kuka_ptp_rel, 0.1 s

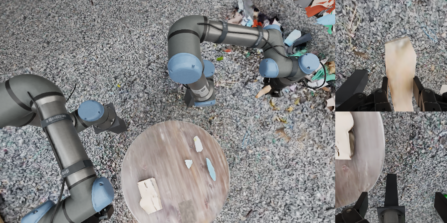R joints -80 -91 -85 -106 93 12, 454 -372 254, -21 1 -98, -6 -100 0, 87. L joints -20 -69 -124 -76 90 -22, 239 594 122, 0 0 -100, 100 1 0, 35. Camera 358 -32 1057, -21 8 -97, 37 93 0

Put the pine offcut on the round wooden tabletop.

L: PTP_REL {A1 0.04, A2 -0.08, A3 0.07, A4 -0.15, A5 -0.02, A6 -0.10}
L: GRIP(0.0)
